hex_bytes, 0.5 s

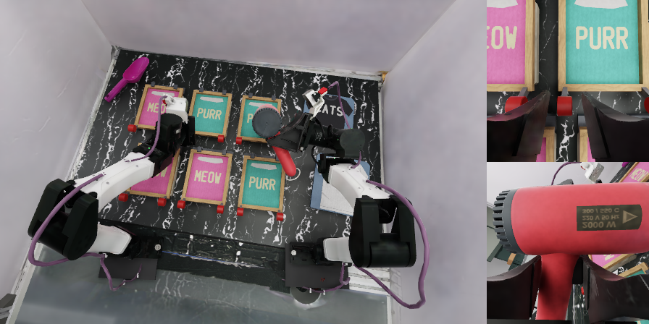R 84 603 259, -97 -8 22, 5 85 52, 54. L -195 785 366, 10 60 79, 99 -1 -11, 47. Camera 856, 1 95 30, 100 -1 0

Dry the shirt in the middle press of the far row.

7FB7FD8018008008009A27F67FA7F78037F37FC737
